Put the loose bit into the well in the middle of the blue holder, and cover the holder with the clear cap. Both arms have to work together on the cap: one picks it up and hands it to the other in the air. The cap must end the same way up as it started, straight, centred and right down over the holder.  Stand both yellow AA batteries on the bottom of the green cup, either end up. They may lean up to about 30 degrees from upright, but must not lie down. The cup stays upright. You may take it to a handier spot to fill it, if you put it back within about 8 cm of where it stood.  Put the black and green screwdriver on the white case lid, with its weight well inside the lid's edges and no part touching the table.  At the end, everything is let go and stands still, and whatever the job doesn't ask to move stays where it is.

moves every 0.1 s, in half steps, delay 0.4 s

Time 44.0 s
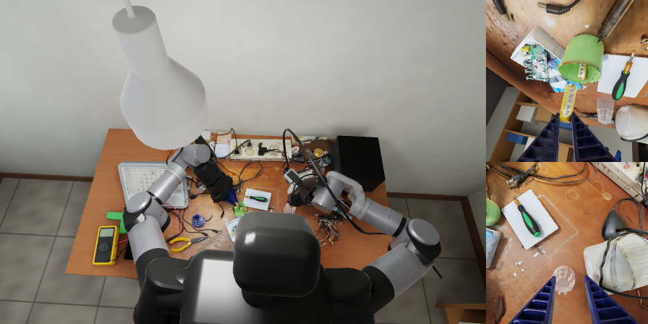C564 R551779353470589533574500567035e620704291 L496783342549577460536524590016e431718315

L500544500506518501500
L498544501503506503500
L498532501
L498526501
L498526501
L497526500
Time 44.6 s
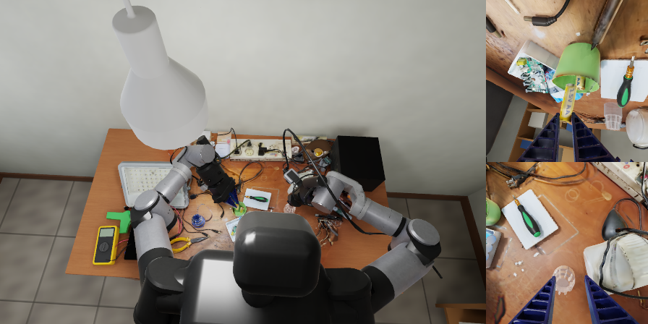C564 R551779353470589533574500567035e620704291 L496789342545579458546520586016e436719317

L497520500
L497514500
L500514500
L498516501
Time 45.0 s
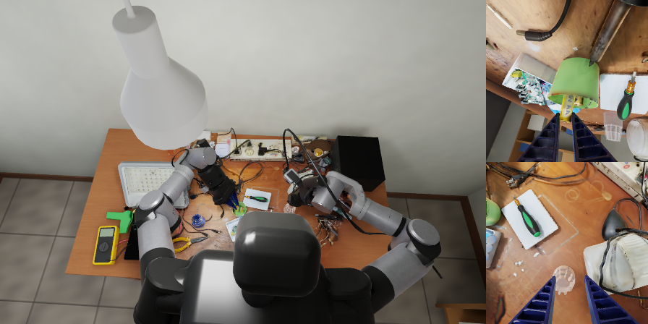C564 R551779353470589533574500567035e620704291 L496794342545579458546520586016e439721317

L498516501
L498516501
L498510501500500500514
L498504501500500500508
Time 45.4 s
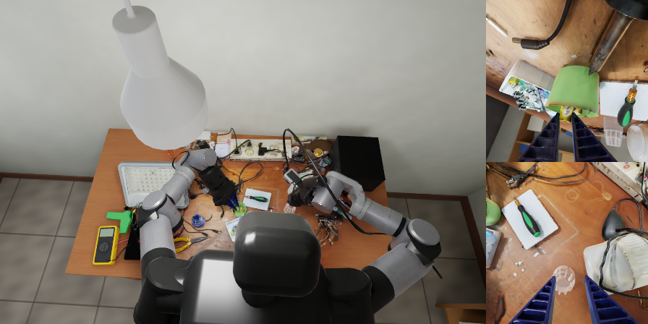C564 R551779353470589533574500567035e620704291 L496797342545579458546520586016e440721317

hold
hold
hold
hold
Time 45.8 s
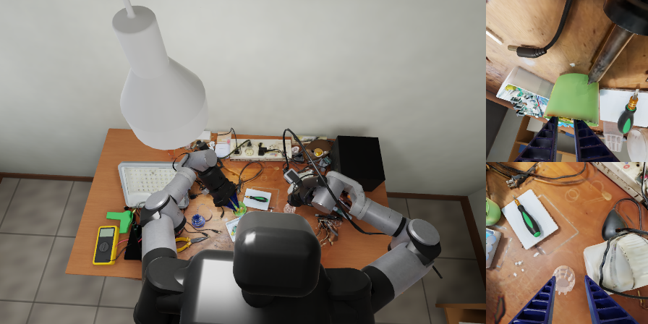C564 R551779353470589533574500567035e620704291 L496800342545579458546520586022e442722317

hold
hold
hold
hold
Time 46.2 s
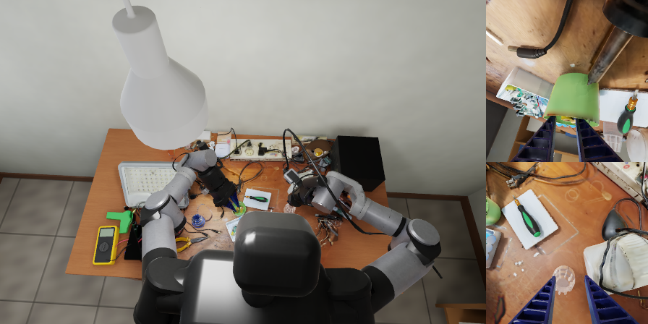C564 R551779353470589533574500567035e620704291 L496800343545579458546520586024e442722317

hold
L499474498501502502500
L499446498
L500452503513514507500
L501472502524524511500
L506486501527528511500
L501496502526528513500
L504498502526526513500
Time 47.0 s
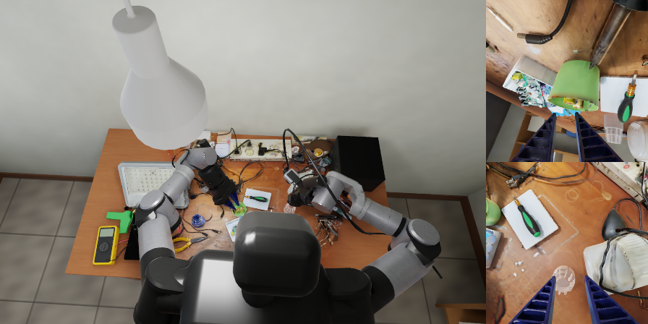C564 R551779353470589533574500567035e620704291 L496794343542580458548519586024e438720317

L503498503529526513500
L501498502527526514540
L503498500526528513540
L501500502526528513539
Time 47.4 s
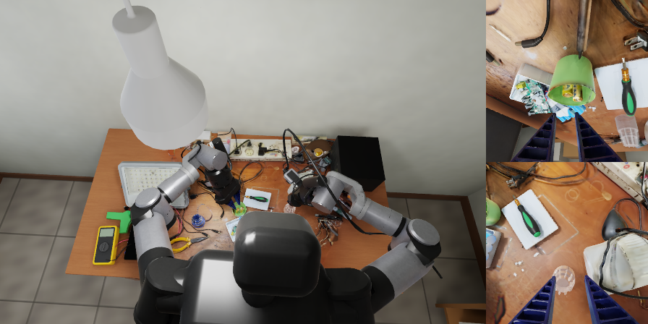C564 R551779353470589533574500567035e620704291 L497791343528590467562509578024e436717318

L501500502526526513520
L503498500526526513508
L501498502526526513500
L501500502526526513500
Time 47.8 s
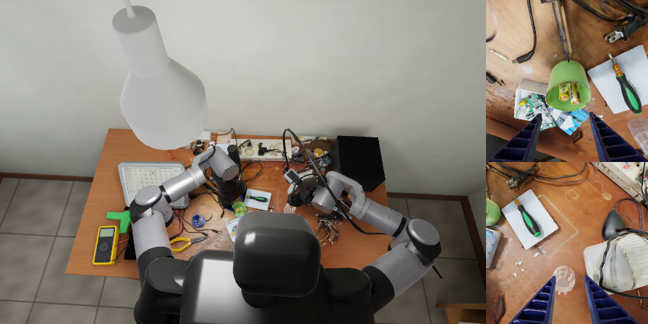C564 R551779353470589533574500567035e620704291 L497791344514597482575502566062e435715319

L501500502527526514500
L502498499527528514500
L505498496526528513500
L502500499526526513500
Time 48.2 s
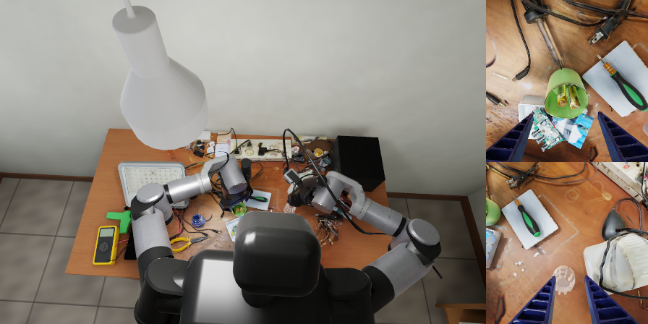C564 R551779353470589533574500567035e620704291 L497791344502600499586498551076e436713320

L503500497524526514500
L503500497524528514500
L504498499526528513500
L503500497513516507500
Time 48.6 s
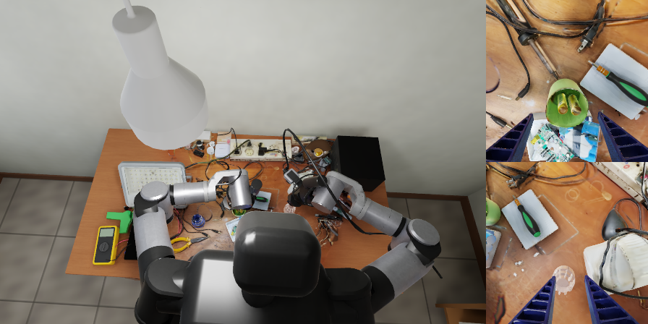C564 R551779353470589533574500567035e620704291 L497791345494598519594499533076e438713321

L502500496e505490506
Le502488506
hold
hold
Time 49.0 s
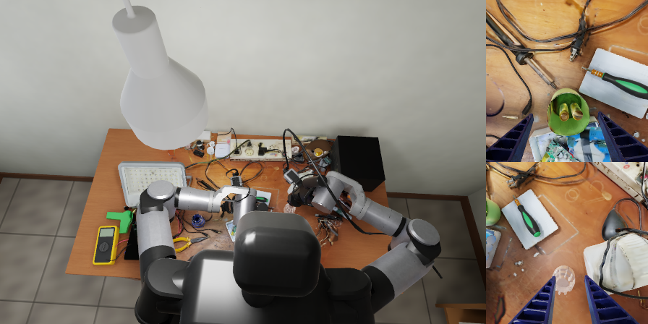C564 R551779353470589533574500567035e620704291 L498791346490592537599504516076e440713322

hold
L500518500
L502534499
L500544497
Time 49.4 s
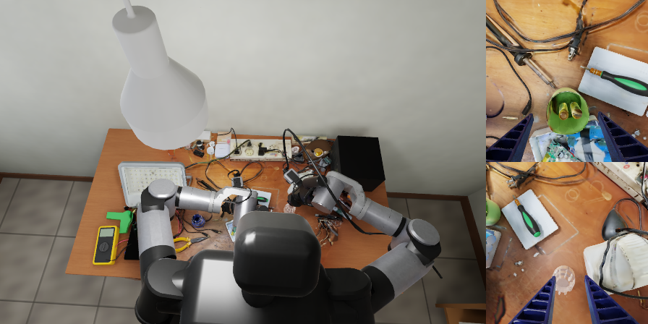C564 R551779353470589533574500567035e620704291 L498791345490592538599504515076e441712322

L500544500
L499538498
L499532498
L500518500500498500476
L500506500500498500476
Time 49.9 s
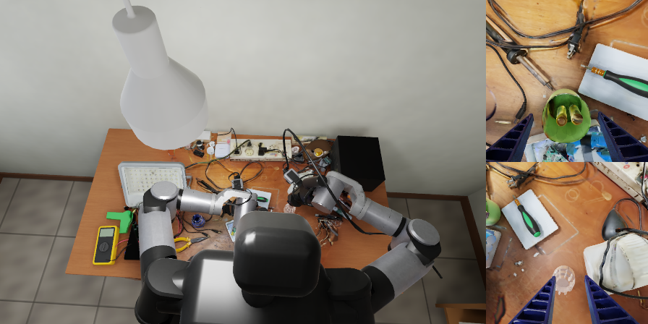C564 R551779353470589533574500567035e620704291 L498797346491592538599504515076e442714321

L500500500500500500486
L502500499500500500491
L502500499500500500491
L500500500500500500491
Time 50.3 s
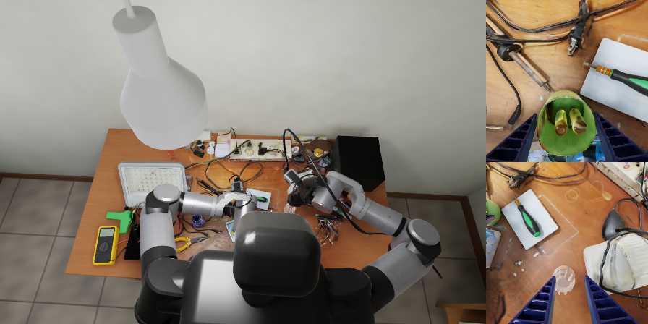C564 R551779353470589533574500567035e620704291 L498802345490592537599504516064e442717320

L501486502
L501472502
L501448504
L498434507
L490430519
L480434526
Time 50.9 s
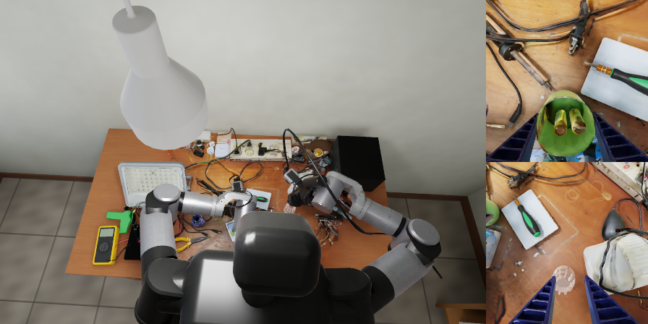C564 R551779353470589533574500567035e620704291 L498801345490592537599504516062e442716320

L479450528
L485464523
L492482512
L498492507e498486504
